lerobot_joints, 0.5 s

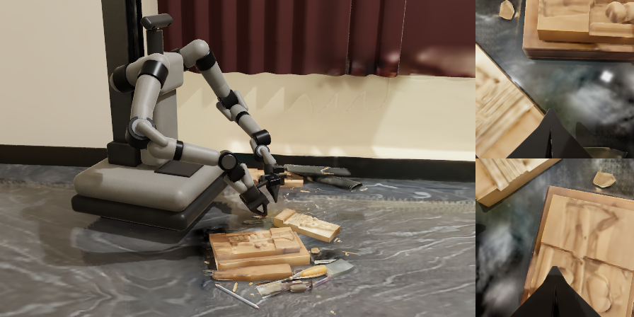R joints -20 49 -37 -101 33 41 -19, 476 -161 140, 34 42 -84, 70 -71 -7, 0. L joints -22 29 -51 -92 19 34 -17, 465 8 118, 34 -54 -77, -84 -54 0, 0. Camera 952 -1632 905, -34 88 -34, 93 36 0
{"right_j1.pos": -19.5, "right_j2.pos": 49.2, "right_j3.pos": -37.2, "right_j4.pos": -101.0, "right_j5.pos": 33.1, "right_j6.pos": 41.0, "right_j7.pos": -19.0, "right_grip.pos": 0, "left_j1.pos": -22.0, "left_j2.pos": 29.2, "left_j3.pos": -50.6, "left_j4.pos": -92.4, "left_j5.pos": 19.2, "left_j6.pos": 34.0, "left_j7.pos": -16.9, "left_grip.pos": 0}

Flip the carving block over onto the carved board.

{"right_j1.pos": -7.0, "right_j2.pos": 21.6, "right_j3.pos": -29.9, "right_j4.pos": -99.2, "right_j5.pos": 50.6, "right_j6.pos": 52.4, "right_j7.pos": 19.4, "right_grip.pos": 0, "left_j1.pos": -20.6, "left_j2.pos": 32.4, "left_j3.pos": -41.2, "left_j4.pos": -79.8, "left_j5.pos": 14.4, "left_j6.pos": 20.3, "left_j7.pos": -30.0, "left_grip.pos": 0}
